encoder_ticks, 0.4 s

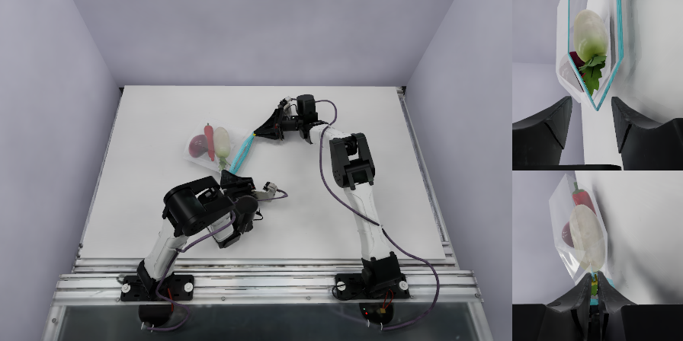R joints 16 155 115 11 -60 68, 526 14 47, 17 95 -25, -12 -23 -97, 8. L joints -54 124 33 76 -59 66, 338 114 51, 99 9 -13, -10 -23 -97, 44. Camera -170 29 967, 50 -1 -86, -1 -100 0
2227,3809,3357,2170,1361,2827,8,1431,3457,2427,2916,1378,2796,44

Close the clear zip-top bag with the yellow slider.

2227,3809,3357,2170,1361,2827,0,1439,3456,2448,2895,1392,2796,39
